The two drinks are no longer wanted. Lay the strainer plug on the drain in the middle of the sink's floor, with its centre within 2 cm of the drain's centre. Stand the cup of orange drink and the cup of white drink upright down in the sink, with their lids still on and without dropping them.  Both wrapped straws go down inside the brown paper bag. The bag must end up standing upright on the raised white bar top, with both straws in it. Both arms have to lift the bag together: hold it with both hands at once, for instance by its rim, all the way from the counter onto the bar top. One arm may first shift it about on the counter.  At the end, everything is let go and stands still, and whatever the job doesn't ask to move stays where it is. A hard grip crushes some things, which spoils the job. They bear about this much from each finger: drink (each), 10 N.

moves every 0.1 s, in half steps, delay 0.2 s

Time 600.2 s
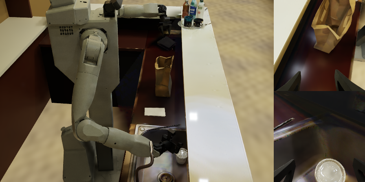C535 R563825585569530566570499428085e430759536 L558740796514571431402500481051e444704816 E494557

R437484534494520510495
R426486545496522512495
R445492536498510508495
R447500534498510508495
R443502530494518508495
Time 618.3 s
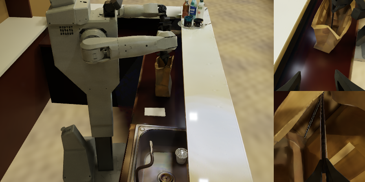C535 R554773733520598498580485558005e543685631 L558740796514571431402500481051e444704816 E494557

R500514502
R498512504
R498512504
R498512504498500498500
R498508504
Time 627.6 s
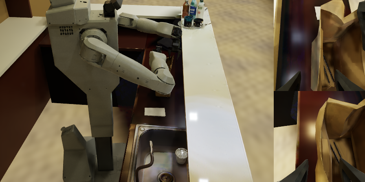C535 R536770734507569572598510482046e534725586 L568767738482576437402492518051e474717803 E494557

R502508500 L498512500e504486502
R498504502500500500495e492512500 L498502502502502500495
R500500502500500500495e494510500 L506488504500500498495
R498504500500500500492 L504490502500500498492
R502500500498500500492 L500498500500500500492
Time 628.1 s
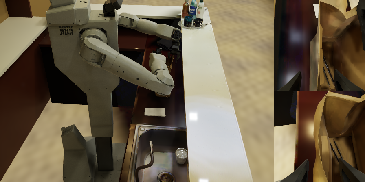C535 R536773733507570571598510481041e533727586 L567771738481576438402491519045e474717803 E494557

R502498500498500498492 L500498500500500500492
R502498500500500498492 L500498500500500500492
R500498500500498500492 L500498502500500500492
R500496500500500500492 L500498500500500500492
R502496500500500500492 L500498500500500500492
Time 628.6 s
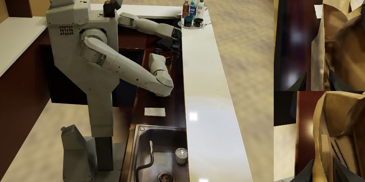C535 R536774733507570571598510481027e532728586 L567770738481576438402491519031e474717803 E494557

R500496500500500500492 L500498500500500500492
R500498500500500500492 L500498500500500500492
R500498500500500500493 L500498500500500500492
R498496500500500500495 L500496500500500500493
R498496502500500500495 L500496500500500500495
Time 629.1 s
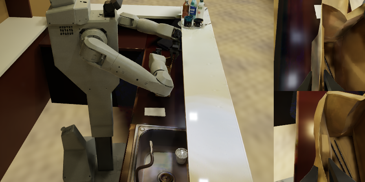C535 R537774733507570571598509481012e533728586 L567770738481576438402491519016e474717803 E494557

R496496502500498500495 L500498500500500500495
R496496500500498500495 L502498500502500500495
R496494502500500502506 L502498500502500500495
R496494502 L502498502500500500495
R496498500 L502498504500500500495
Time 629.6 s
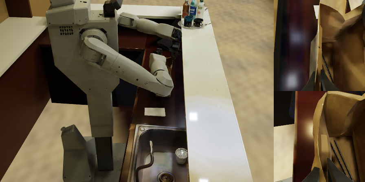C535 R537774733508570571598509480010e533728586 L567770737481576437402491519008e474717803 E494557

L502498502502498500506
R498496500
hold
hold
hold
hold
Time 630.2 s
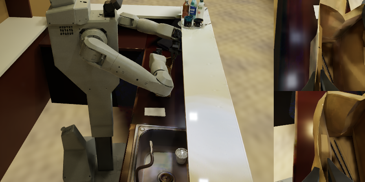C535 R537774733508570571598509480010e533728586 L567770738480576438402490519008e474716804 E494557

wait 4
R500458500500498500500 L500458502
R500418498 L500418502
R498390500502494498500 L502388500498498498500
R502378504506494498500 L506376506
R498386502e532416497 L502384504498496498500
R496390500502496500500e534404499 L498392502
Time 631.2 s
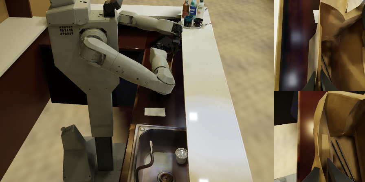C535 R537761732506572569598509482010e535722586 L567757737481576438402490518007e474713805 E494557

R500380502e534392499 L498390502498496500500
R500378502502496498500 L500386502
R500382502504494498500 L502386502
R500386502504496498500e518396497 L500390502498498498500
R502392496504496500500e516382491 L504394498498496500500e514456503
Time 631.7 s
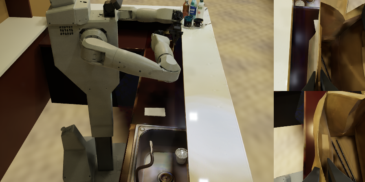C535 R538736732505572570598509484010e542703586 L567731738483576437402490515007e475705807 E494557

R510380492502494498500e511370486 L510394492e522454499
R533382475502494498500e501380470 L533392477498496498500
R553396460502494498500e492394454 L553402464
R564436450 L566442456500496496500
R564466450502498500500 L568474452e565476466
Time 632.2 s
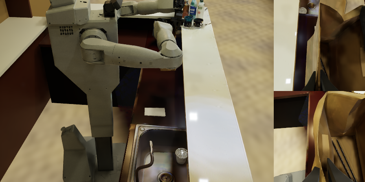C535 R542710729501571571599508490010e544681582 L571705736485576436401490511007e481696806 E494557

R555488458e485456458 L557498462500498500500e549474472
R555490460504498502500e485452462 L557498460500498500500
R559476460 L561488458
R557476460502496498500 L557484460498498496500
R555488458 L557494462e545476466
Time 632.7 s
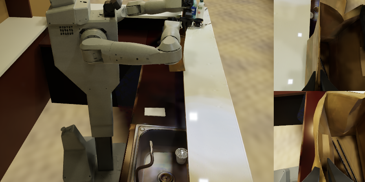C535 R555710719500571570599509491010e541671573 L584705726486576436401489509007e494693798 E494557

R557490458 L559498458500496498500e547472462
R553490462504498502500 L555494460
R557484460504498500500 L559488462
R559486456502496500500 L561494456500498500500
R555488458 L557496458e544474454
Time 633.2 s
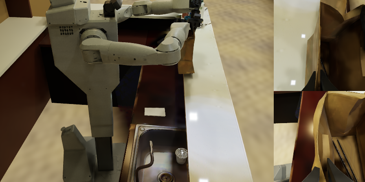C535 R569709709499571570599509493010e539669567 L597704717488576436401490507007e506690789 E494557

R555488460e493510482 L557498460500498500500e540472455
R557490458504496500500e495516482 L559494458500498498500
R555486462506496500500 L555492460
R555494460 L555496458498498498500
R557494456502496502500 L556498454
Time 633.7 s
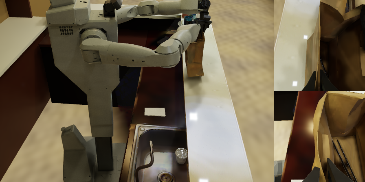C535 R582709698498571570600508495010e537670563 L611704707489576436401490505007e517686777 E494557

R555488460e498516494 L555496456498498498500
R551490462e500524494 L553500460e534476443
R545498468504496500500 L545504460500498500500e530476445
R541506471 L541508469
R525498479 L525504477
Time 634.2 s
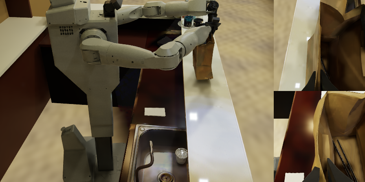C535 R595709689496572570600509497010e537673561 L624704698491576436400491503007e526683764 E494557

R512504490e500524498 L511510484
R506512496e500534498 L506516490
R504516498 L506522492
R502516496 L504524496e500496500
R502510496 L502520498e498492504
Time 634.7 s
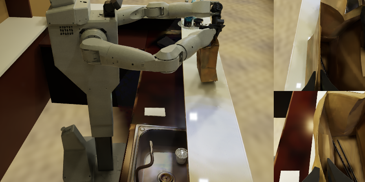C535 R601711685496571570600508497010e537676561 L629706694492576436400491502007e530682757 E494557

R500506498 L502514500
R500504500 L502508500
R500504500e500520500 L502508498
R500506500e500522500 L500512498
R498504500 L498508498
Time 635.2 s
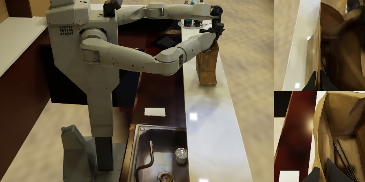C535 R601716684496572570600508497010e537679561 L629711694491576436400490502007e530682756 E494557

L498506496
R496496500 L498502494
R498494500 L498502494
R498494500 L498500496
R498494500 L498502496
R498496500 L498500496
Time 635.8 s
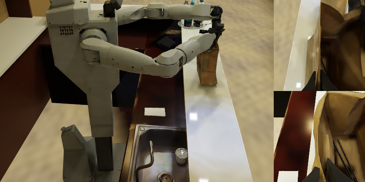C535 R601717684496571570600508498010e536682561 L629712693492576436400491502007e530683756 E494557

R498496502
R498496502
R498494502
R498496502
R498496502
R498496502
R498496502
R498496502
R500496502
R500496502
R500496502
R500496502
R500496502
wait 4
R500496500500500500539 L500498500500500500540
R500496500500500500539 L500498500500500500540
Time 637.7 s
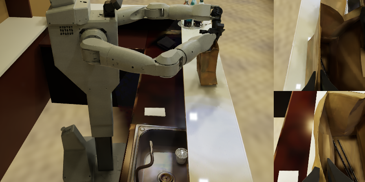C535 R601717684496571570600508498010e536682561 L629712693492576435400491502007e530683756 E494557

R508502494498504498527 L494496500500502502531
R515506485498506498507 L494488500498502500511
R513504485 L498486498
R510502490 L498490500
R506500496 L500492502
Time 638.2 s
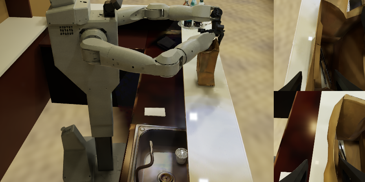C535 R599716686493569572600509501047e537682561 L630714693493576436400491501047e530684756 E494557

L500494502
R502474498 L500468502
R502446496 L500442504
R500428490 L500420508
R500412488 L501410514
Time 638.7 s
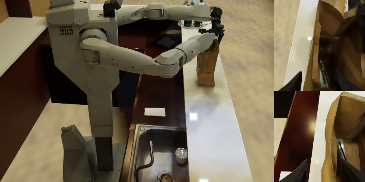C535 R599716685493571571600510500047e536681560 L629711694491576436400490502047e529682757 E494557

R489422470 L489428532
R480444457 L482450549
R474460455 L480466559
R489476470 L489482538
R487484476 L491484526e487478521
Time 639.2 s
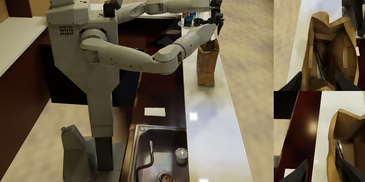C535 R598699679495570572600507500047e534675556 L627696700492576435400492503047e528675760 E494557

R483484479e487478478 L489486522e487474521
R479484479e485478477 L487480521
R489480476 L493476520
R491478482 L493482516
R491480486 L495490520
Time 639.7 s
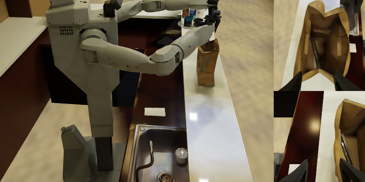C535 R594700673494571570600510499047e531673550 L624695707492576436400491502047e524673766 E494557

R490486488 L495490518
R490488488 L492490512
R490486488 L494488512e492480508
R492486490 L494488510e494480508
R496488496 L498486506
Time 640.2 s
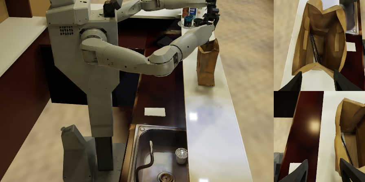C535 R593698670495570571600509499047e529672547 L622693711492576435400491501047e523672769 E494557

R496490500 L502490502
R496490502 L502494498
R496492502 L502496498
R496490502 L502496498
R498492502 L500496498
R500494500 L500496500
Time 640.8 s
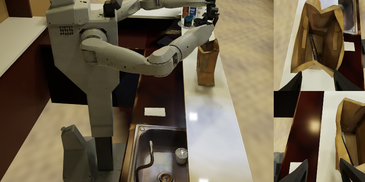C535 R592697669495570571600509499047e528672546 L622692713492576435400491501047e522670770 E494557

R500496500
hold
hold
hold
hold
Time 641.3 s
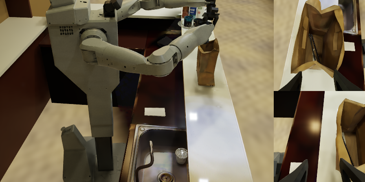C535 R592696669494570571600509499047e528672546 L622692712492576435400491501047e522670770 E494557

hold
hold
hold
hold
hold
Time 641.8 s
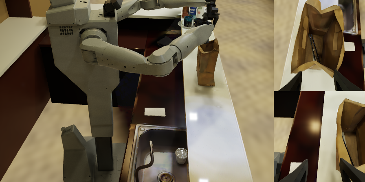C535 R592696669494570571600509499047e528672546 L622692712492576435400491501047e522670770 E494557

hold
hold
hold
hold
hold
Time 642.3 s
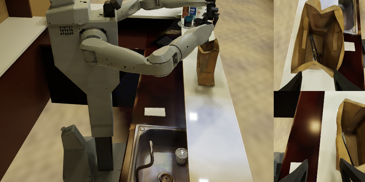C535 R592696669494570571600509499047e528672546 L622692712492576435400491501047e522670770 E494557

hold
hold
hold
hold
hold
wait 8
done
